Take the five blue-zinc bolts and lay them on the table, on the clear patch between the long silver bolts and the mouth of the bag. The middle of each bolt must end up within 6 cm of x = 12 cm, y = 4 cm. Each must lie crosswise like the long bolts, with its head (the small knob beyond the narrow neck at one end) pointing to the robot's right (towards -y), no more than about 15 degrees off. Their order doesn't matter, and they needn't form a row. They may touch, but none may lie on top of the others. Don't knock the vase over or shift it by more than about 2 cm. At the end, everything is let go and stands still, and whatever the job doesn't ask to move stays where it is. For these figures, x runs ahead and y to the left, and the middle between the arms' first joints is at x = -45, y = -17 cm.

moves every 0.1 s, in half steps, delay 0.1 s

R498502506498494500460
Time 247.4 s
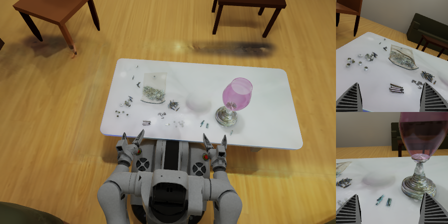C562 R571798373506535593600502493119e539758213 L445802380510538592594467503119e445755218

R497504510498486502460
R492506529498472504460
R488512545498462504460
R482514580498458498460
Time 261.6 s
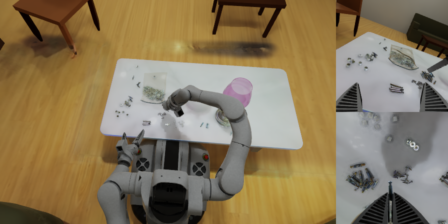C562 R492814431477591535424506436006e575708360 L445802380510538592594467503119e445755218

R381518512527440490495
R379522514529442490495
R395534511525448490495
R408540505523456490495
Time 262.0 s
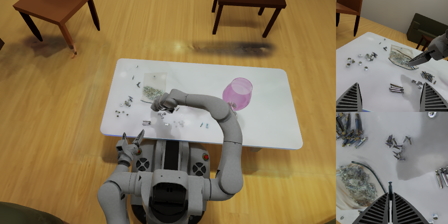C562 R469816435467585542457526414006e562711362 L445802380510538592594467503119e445755218

R432546502517468493495
R448550498511476493495e466546499
R472546496506486496495e480542500
R485540491500494498495
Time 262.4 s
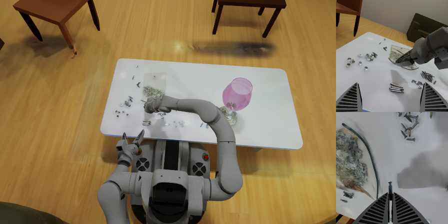C562 R457824438463581545476539411006e553717362 L445802380510538592594467503119e445755218

R493528493
R500520494
R502514494
R502510496
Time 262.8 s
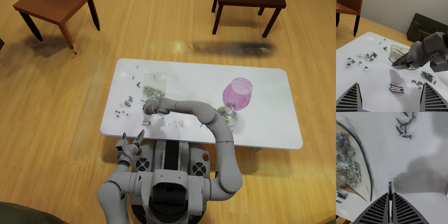C562 R455827437463581545478539411006e552721362 L445802380510538592594467503119e445755218

R502510498
R502510498
R502506496
hold
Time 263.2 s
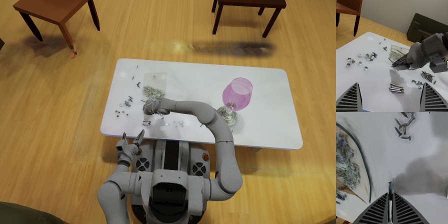C562 R455828437463581544478539410006e552721362 L445802380510538592594467503119e445755218

hold
hold
hold
R500500500500500500515
R500500500500500500515
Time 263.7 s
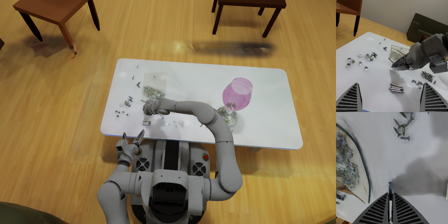C562 R455828436463582544478539410006e552721362 L445802380510538592594467503119e445755218

R500500500500500500513
hold
hold
hold
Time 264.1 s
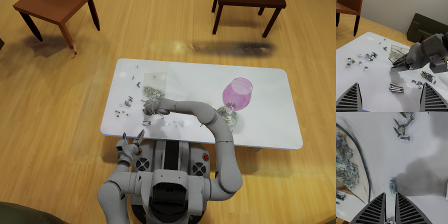C562 R455828436463582544478539410019e552721362 L445802380510538592594467503119e445755218

hold
R504486500
R508472499498502502500
R532452495490514505500
R551440490485526507500
R587442489479542508500
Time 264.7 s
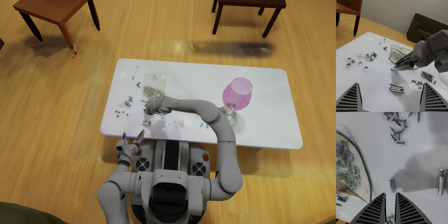C562 R461822434464584541470532410019e558716362 L445802380510538592594467503119e445755218

R609450483473552510500
R623462482471556510500
R625470482473558508500
R623480482474560506500e577506484
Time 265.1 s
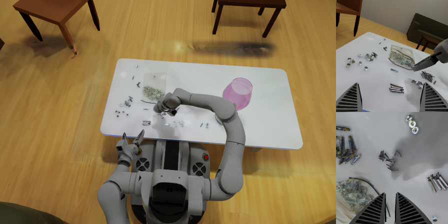C562 R480816429472589536440513421019e570712361 L445802380510538592594467503119e445755218

R621484480474560506500e577512480
R624498472474560506500
R622500474476562506500
R622500476480564504500
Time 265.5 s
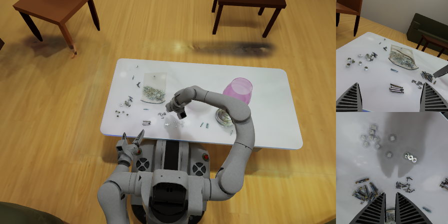C562 R504814424482594529412498452019e584713357 L445802380510538592594467503119e445755218

R627502480480564502500
R625504478482564501500e567516462
R625506478484564499500e565520459
R620512472486566499500
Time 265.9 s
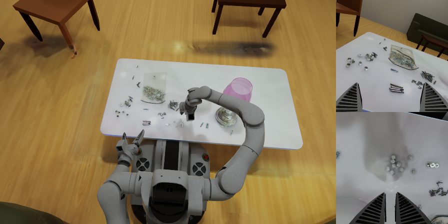C562 R529816419492597521400493496019e597714350 L445802380510538592594467503119e445755218

R620516472486566497500
R610518473488560497500
R597514478492552497500
R575512482496540496500
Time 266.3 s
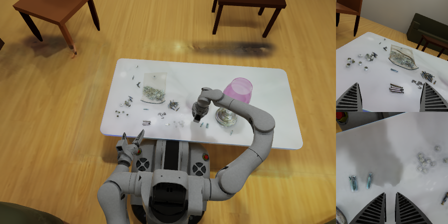C562 R553820413502599513409497542019e607716342 L445802380510538592594467503119e445755218

R559510485496532496500e515486485
R537506489496520496500e505478494
R520494502500512498500
R506494505502506500500
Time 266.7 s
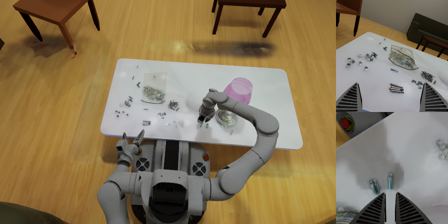C562 R562822411507599510417500556019e610715340 L445802380510538592594467503119e445755218

hold
hold
R498496502
R498496502
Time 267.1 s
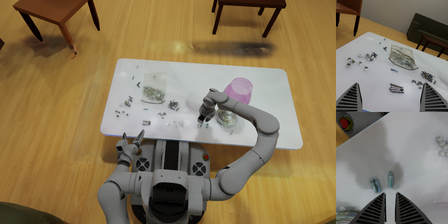C562 R563822411507599510418500557019e610715339 L445802380510538592594467503119e445755218

hold
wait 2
R493514491
R489528485500498500500
R491526485
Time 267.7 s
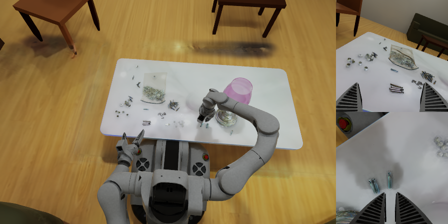C562 R562823411507599510418499557019e610715339 L445802380510538592594467503119e445755218

R493524487e494490504
R493524489e495488506
R492514497
R494512497
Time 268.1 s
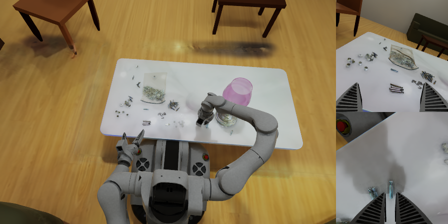C562 R560828408507599510418500557019e609714340 L445802380510538592594467503119e445755218

R498514496
R500516496
R502516498e495492506
R502516498e493490507
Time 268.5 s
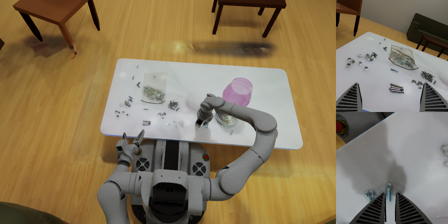C562 R560830407506599510418500557019e609715340 L445802380510538592594467503119e445755218

R498506504
R498504504
R502506500
R502506500
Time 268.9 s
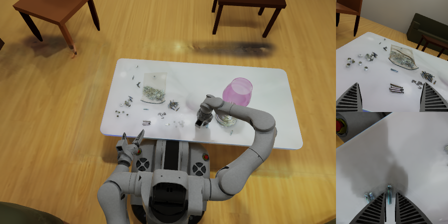C562 R559832408507599510417500556019e608714341 L445802380510538592594467503119e445755218

R502504498
R502504498
R500504498
R500504498
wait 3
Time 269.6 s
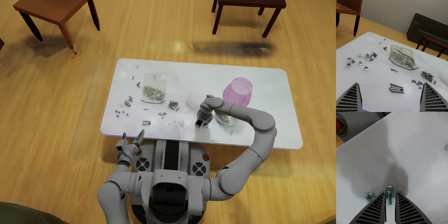C562 R560832407507599510418500557019e608714341 L445802380510538592594467503119e445755218

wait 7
R500502500500498500481
R500502500500498500481
R500500500500498500495
R500500500500500500495
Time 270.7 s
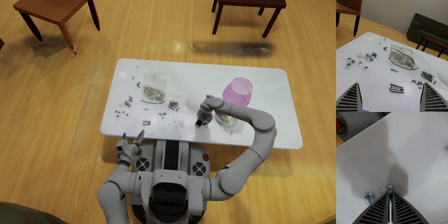C562 R560832408507599510417500556005e608714341 L445802380510538592594467503119e445755218

R500500500500500500495
R500490500
R500478500
R500464500
R500454500
R498466502
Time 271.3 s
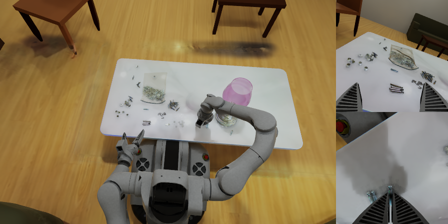C562 R560829407507599510417500556005e609712341 L445802380510538592594467503119e445755218

R496482504
R496492502
R496492502
R498494502
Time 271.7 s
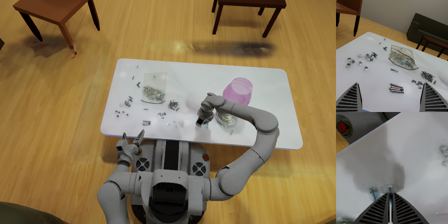C562 R560826407507599510417500556005e609711340 L445802380510538592594467503119e445755218

hold
hold
hold
R480494506500490500495
R463490509500480502495
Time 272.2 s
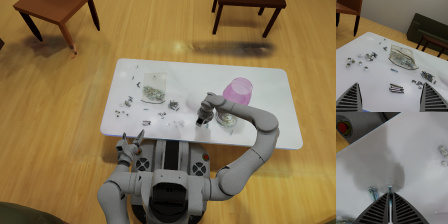C562 R559825407506599510417500555005e609711340 L445802380510538592594467503119e445755218

R435486515502464502495
R415484521506452503495
R394482525508442503495
R388484523508438501495
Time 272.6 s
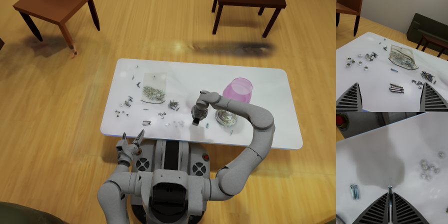C562 R545821411502599514405497531005e603709345 L445802380510538592594467503119e445755218

R382486524508436501495
R379490522510436501495
R379492520512436499495e433518540
R381494518512438497495e429524538
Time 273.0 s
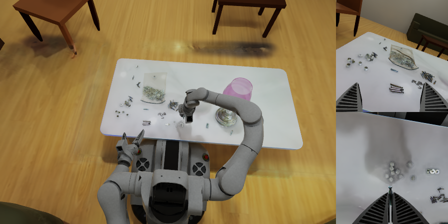C562 R522817417493597521401496487005e591708353 L445802380510538592594467503119e445755218

R383504516512438497495
R381504516512438497495
R379504516514438495495
R379506516516438495495
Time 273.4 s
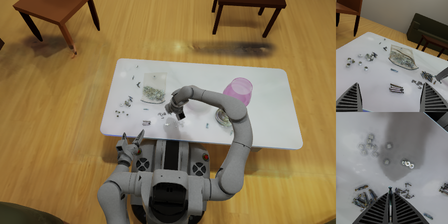C562 R499815422485595527416502446005e577711359 L445802380510538592594467503119e445755218

R379512514518440495495e417528515
R381514514519442492495e417530511
R382524510519442492495
R380528510519442492495
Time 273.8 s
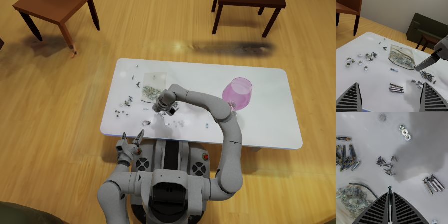C562 R475816428477592533446516417005e560715362 L445802380510538592594467503119e445755218

R395536511517450493495
R406542508517458493495
R430546504513468493495
R450550498508478495495
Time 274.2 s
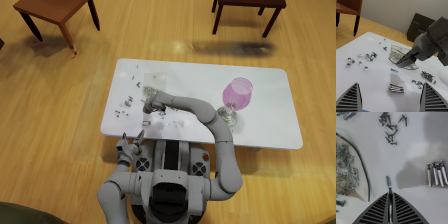C562 R455822431470588536478531407005e546719361 L445802380510538592594467503119e445755218

R474542498504488498495
R488534495500494500495
R498524494e500528498
R500518496e500526498
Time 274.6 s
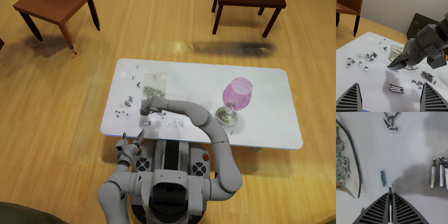C562 R451828432469587537484533407005e542724360 L445802380510538592594467503119e445755218

R502514494
R503510494
R500504496
R500504496
